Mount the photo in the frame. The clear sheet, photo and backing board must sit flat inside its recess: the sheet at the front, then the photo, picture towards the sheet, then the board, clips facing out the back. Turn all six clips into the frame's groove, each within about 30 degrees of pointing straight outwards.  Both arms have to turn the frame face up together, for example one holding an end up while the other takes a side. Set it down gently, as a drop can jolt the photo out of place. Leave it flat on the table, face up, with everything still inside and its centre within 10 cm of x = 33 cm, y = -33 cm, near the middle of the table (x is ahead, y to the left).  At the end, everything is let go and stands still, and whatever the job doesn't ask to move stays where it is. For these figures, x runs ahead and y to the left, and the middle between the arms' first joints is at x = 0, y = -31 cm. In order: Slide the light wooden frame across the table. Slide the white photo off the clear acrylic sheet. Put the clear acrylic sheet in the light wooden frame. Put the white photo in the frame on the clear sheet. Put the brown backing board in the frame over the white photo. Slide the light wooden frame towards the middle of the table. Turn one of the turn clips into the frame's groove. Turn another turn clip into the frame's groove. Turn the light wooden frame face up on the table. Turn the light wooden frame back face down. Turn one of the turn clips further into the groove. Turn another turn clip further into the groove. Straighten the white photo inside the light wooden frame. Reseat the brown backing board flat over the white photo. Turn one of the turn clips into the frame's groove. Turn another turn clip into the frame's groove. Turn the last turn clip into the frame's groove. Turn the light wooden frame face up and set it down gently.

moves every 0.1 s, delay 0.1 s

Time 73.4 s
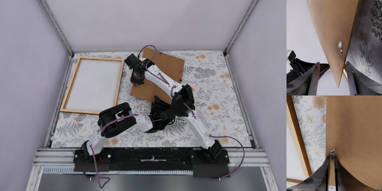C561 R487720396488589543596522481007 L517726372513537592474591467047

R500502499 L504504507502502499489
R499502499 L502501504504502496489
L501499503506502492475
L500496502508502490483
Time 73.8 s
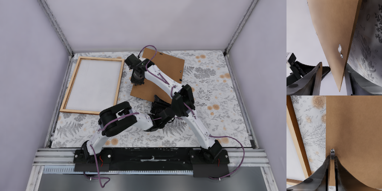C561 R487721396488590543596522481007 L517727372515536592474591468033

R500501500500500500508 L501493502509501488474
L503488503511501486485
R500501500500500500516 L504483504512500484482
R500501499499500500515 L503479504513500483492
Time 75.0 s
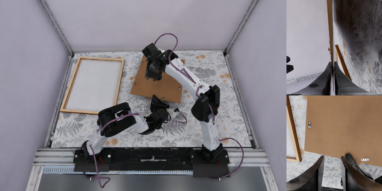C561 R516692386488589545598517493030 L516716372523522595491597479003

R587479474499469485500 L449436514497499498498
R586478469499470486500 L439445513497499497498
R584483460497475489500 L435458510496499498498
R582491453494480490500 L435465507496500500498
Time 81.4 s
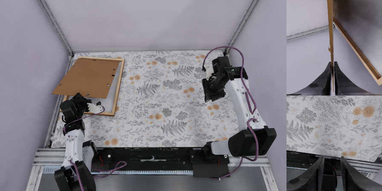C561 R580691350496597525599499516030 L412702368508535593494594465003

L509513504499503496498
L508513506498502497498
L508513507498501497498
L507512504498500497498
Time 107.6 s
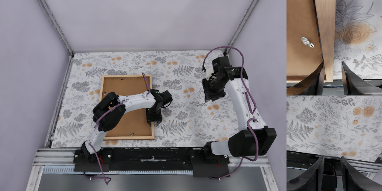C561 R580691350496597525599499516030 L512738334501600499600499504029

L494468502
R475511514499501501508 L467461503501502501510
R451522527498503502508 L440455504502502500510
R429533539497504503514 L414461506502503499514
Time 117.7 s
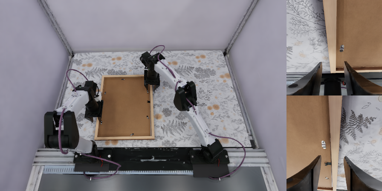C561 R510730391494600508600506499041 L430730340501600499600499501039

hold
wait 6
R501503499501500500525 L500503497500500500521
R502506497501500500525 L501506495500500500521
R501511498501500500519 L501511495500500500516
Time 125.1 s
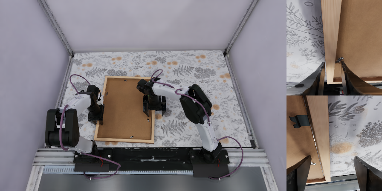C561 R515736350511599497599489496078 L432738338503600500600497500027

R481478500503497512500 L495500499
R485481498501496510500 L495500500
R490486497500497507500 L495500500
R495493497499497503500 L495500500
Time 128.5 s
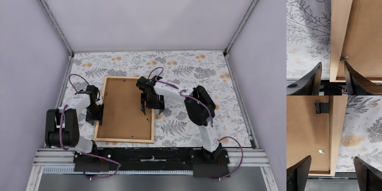C561 R511730350501600500600499499078 L429736337499600497600501501040

R501500494500502500500 L505465503503501498500
R502501491500503500500 L516471528504509498500
R502500489500504501500 L527477554504516498500
R500497489501504501505 L539486577505533499507
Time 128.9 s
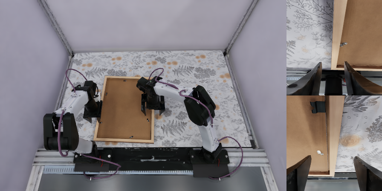C561 R512732348503600498600497497078 L430726342497600498600503498040

R498493490502504503505 L545495585506547500507
R496489494503503504500 L545498582508556500510
R496488497503502504500 L545496583509561501506
R495488500503501504500 L544494586510564501509
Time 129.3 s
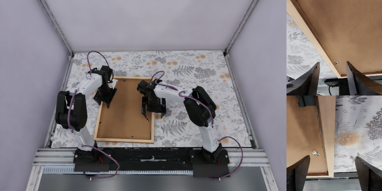C561 R513733345504600497600496495082 L444726367496600504589506454051

R495489500503501504500 L545494587509566501506
R495490499503501503500 L546495585508567502509
R495490499503501503500 L546495584507568502505
R496490499502500503500 L545498578506564502507
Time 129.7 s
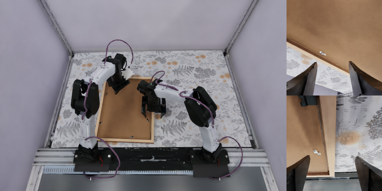C561 R512732345502600499600498494082 L458725398498599515542514410061

R498494500 L543500573505561502500
L534509554500545502500
R501502499 L528518539496530501500
R501502499 L521516517494518499500
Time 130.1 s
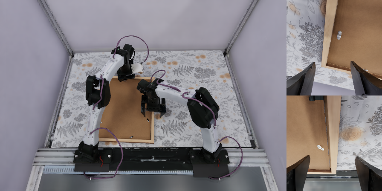C561 R511730345500600500600500494082 L465726416500598519506519402064

L516511502494512498500
L513503492495508497500
L514495496499506495500
L516494501501505494500
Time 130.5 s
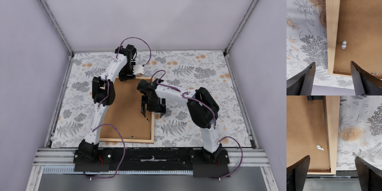C561 R511730345501600500600499494082 L465731416497599512500512401064

L517494502502505494500
L516494502502504494500
L513494503502503495500
L508494503502502496500
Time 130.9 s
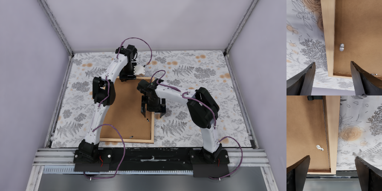C561 R511730345500600500600500494082 L468731415501599511497511401064

L503493504502501498500
L500494504
L499494504
L498498502
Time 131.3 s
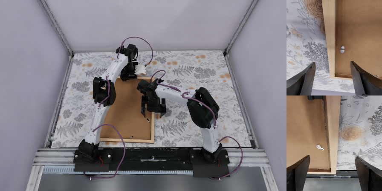C561 R511730345500600500600500494082 L470729416503599513495513401064

L497501500
L498501499
L499501499
hold
L498501499
L498501499
hold
R500507500 L498507501
R500513500 L497513501
R500518500 L497518501
R500522500 L497522501
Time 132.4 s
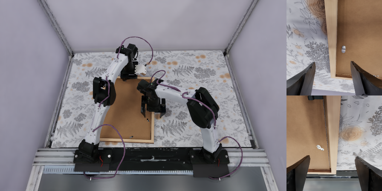C561 R511732345500600500600500494082 L469733415502599511495511401064

R502524498 L498519503
R502524498 L499516506503500499500
R502519498 L500508506504500499500
R501514499 L500504507504500499500
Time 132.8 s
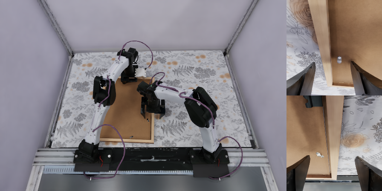C561 R511736345500600500600500494082 L469737414502599510495510401064

R502510499 L500504507503500499500
R502509498 L500504507
R503509497 L500504506
R503509497 L500504506
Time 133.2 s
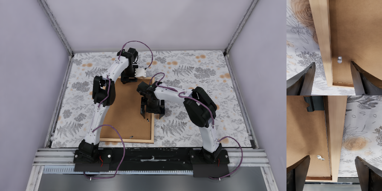C561 R510736346499600500600501494082 L469737415502599510495511401064

R503508497 L499504506
R502505498 L499504505
R501503499 L499504504
R502503499 L499504503
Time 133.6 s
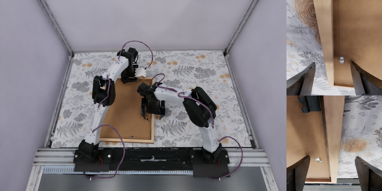C561 R511737345500600500600500494082 L469737416503599512495512401064

R502503498 L499504502
R502502498 L499504501
R502502498 L499504500
R502502499 L499504500
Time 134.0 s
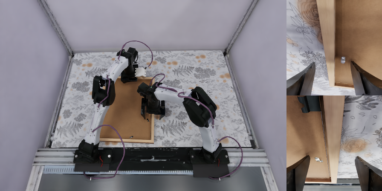C561 R511738345500600500600500494082 L469737416503599513495513401064

R502502499 L499504500
R502502499 L499504500
R502502499 L499504500
R502502499 L499504500
R502502499 L499504499
R502502499 L499504499
R502502499500501499486 L499505499499500500488
R502502499500501499486 L498507499499500500488
R503502499500501499460 L498507499499500500460
R506501499500500496460 L499506499499500500460
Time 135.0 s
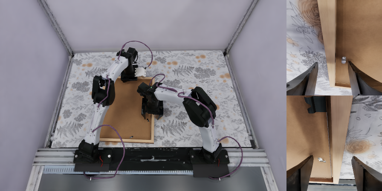C561 R509738345496600499600504494062 L469737416503599513495514401046

R508501499500500495460 L499506499499500500462
R511502498500500494467 L500505499499499500480
R507502498500500496475 L500505498499499500483
R507502498500500496477 L500505498499500500483
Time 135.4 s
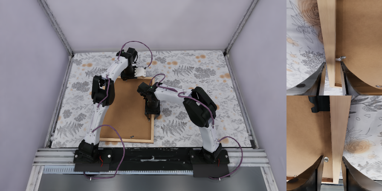C561 R510738346497600500600503493031 L469737417503599514495514401025

R506502498500500496477 L499505498499500501482
R506502498500500496477 L500505498
R506502498500500497490 L500505498
R506502498500499497490 L499505498
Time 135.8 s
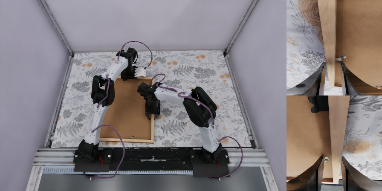C561 R510738346497600500600503493030 L469737417503599514496514401025

R506502498500499497490 L499505498
R506502498500499497490 L499505498
R506502498500499497490 L499505498
R506502498500499497490 L499505498
R506502498500499497490 L500505498
R506502498500499497490 L499505498
R506502498500499497490 L499505498
R506502498500499497490 L499505498
R506502498500499497490 L499505498
R506502498500499497490 L499505498
R506502498500499497490 L499505498
R506497498500499497523 L500505500498500501514
R506493498500499497523 L500504501498500501511
R509492499500499497536 L500504503498500501513
R506493502500499500518 L500505500497500501500
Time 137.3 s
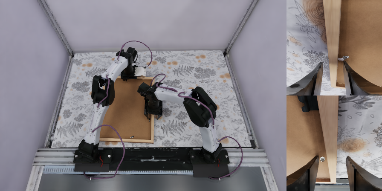C561 R512737345501600499600498493055 L469737418504599515496515401037

R502493503501499501512 L500505499497500501500
R498493503 L501505499
R497498503501499503500 L500505499
R497503503501499503500 L500505499
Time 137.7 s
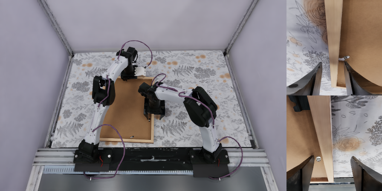C561 R513737345503600498600497493066 L469737418503599514496515401038

R497503503501499503500 L500504499
R497503503 L500504499
R498503503 L500504499
R498502502 L500504499
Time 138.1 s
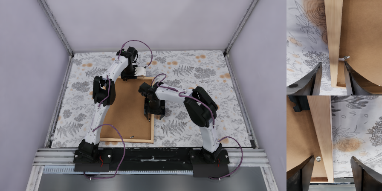C561 R513737345502600498600498493066 L469737418503599514495514401038

R499502502501499501460 L501504499499500500476
R499502502501499501460 L500504499499500500476
R501502503502499500460 L500503500500500500482
R510502499500499495485 L500503502501500501491
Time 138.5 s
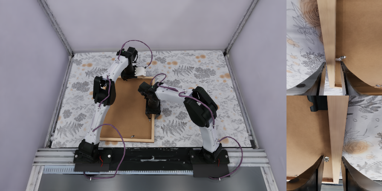C561 R510738346496600500600504493030 L469737417503599512496512401025

R510502499500499496486 L500503502501500501491
R510502499500499496486 L500503502501500501490
R509502499500499496490 L500502502
R509502499500499496490 L500503502
R509502499500499496490 L500503502
R509502499500499496490 L500502502
R509502499500499496490 L499503502
R509502499500499496490 L500503502
R509502499500499496490 L500503502
R509502499500499496490 L500503502
R509502499500499496490 L500502502
R509502499500499496490 L500502502
R509502499500499496490 L500503502
R509502499500499496490 L499503502
R509502499500499496490 L500503502
R506498500500499496518 L499497501501501501514
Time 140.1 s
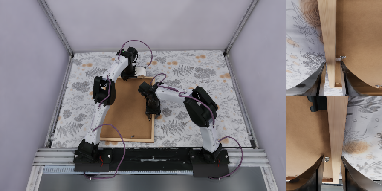C561 R510738346496600500600504493030 L469737417503599512496512401025

R503495501500499496518 L498492500501501501512
R503495501500499496528 L498492501501501501514
R496495502500499499514 L498493496
R495495502500499500509 L498493495
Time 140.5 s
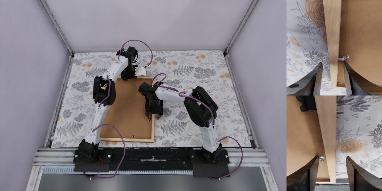C561 R513737345502600499600498493057 L469737419503599514495514401039

R492496503 L498494494
R491496503 L498494494
R491496503 L498494494
R492492503 L498490494
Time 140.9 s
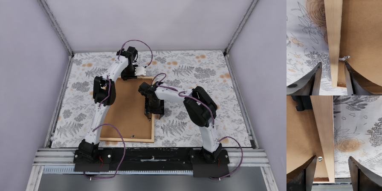C561 R513737345503600498600497493058 L469737419503599514495514401040

R492488503502499503500 L498486494
R495487503502499503500 L498484496
R498486504502499503500 L498484498
R499486504502500503500 L498488497
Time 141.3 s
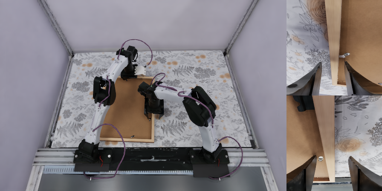C561 R513737345503600498600497493058 L469734420504599515495515401040

R499486504502500503500 L498493494
R498491504502500503500 L499502492497499501500
R498496504502500503500 L500507493
R498500504502500503500 L500513493
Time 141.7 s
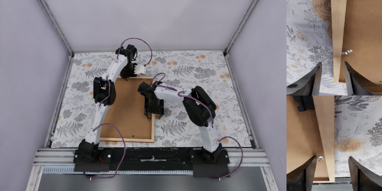C561 R513737345503600498600497494058 L469734419503599514495514401040

R498504504502500503500 L500516494
R499504504502500503500 L502507498
R500504503 L502505498
R500503503 L502505498
